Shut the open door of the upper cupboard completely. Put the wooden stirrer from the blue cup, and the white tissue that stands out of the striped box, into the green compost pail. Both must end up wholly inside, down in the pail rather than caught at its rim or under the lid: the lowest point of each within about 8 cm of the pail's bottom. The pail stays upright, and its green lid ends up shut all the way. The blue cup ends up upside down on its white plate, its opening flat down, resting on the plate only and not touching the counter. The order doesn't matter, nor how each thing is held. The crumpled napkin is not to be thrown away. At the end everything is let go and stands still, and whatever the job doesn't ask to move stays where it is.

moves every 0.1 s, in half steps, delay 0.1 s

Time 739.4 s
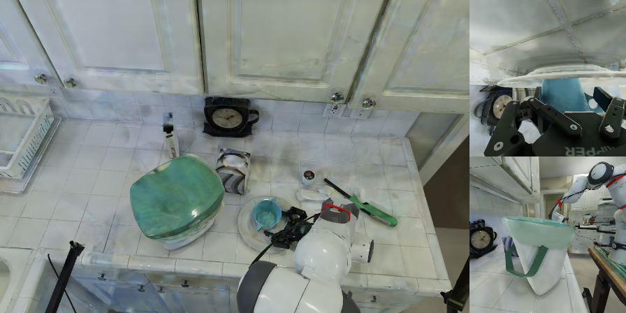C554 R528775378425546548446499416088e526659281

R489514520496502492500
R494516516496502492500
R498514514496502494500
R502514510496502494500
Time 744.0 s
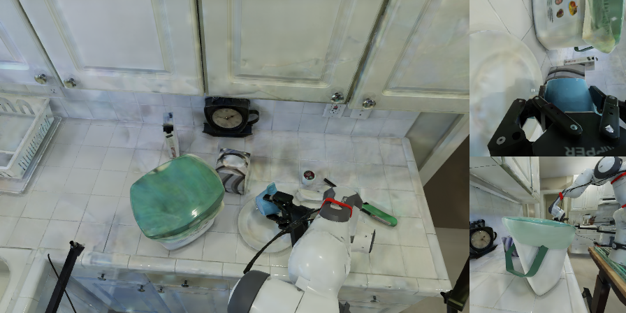C554 R523756383422536551486410542077e522653275

R492486490420534576490
R492496492420530576490
R492504494420528578490
R492510496420526578490
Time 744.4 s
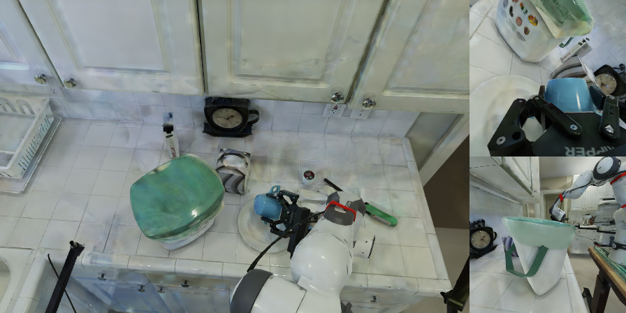C554 R522755382420529552525437574077e523654276

R492512498420526580490
R492520498432522570490
R494526500444516558490
R496530500465510541490
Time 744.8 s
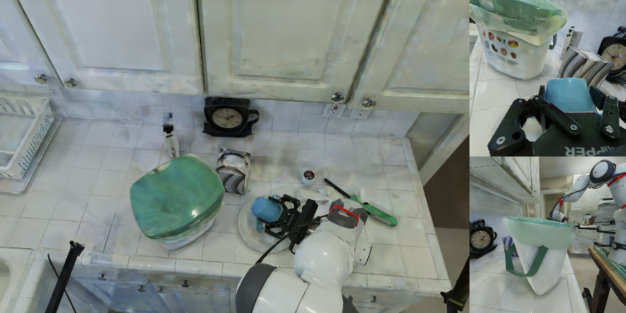C554 R521759382418521554551482584077e525658280

R498530500481504525490
R502526500492502516490
R506520500496500512490
R512532492496498506490
